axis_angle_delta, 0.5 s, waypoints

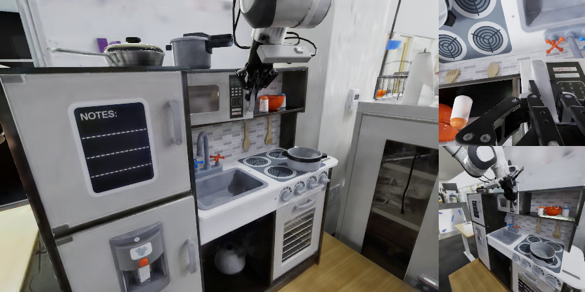R 675 -122 284, 46 -9 -88, 21 98 1, 17. Camera 157 332 342, 80 -51 -30, -55 -84 -4

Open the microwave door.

position: -7.3 3.5 -0.1; rotation: -0.04 -0.06 -1.00 18.7; gripper: 0.0
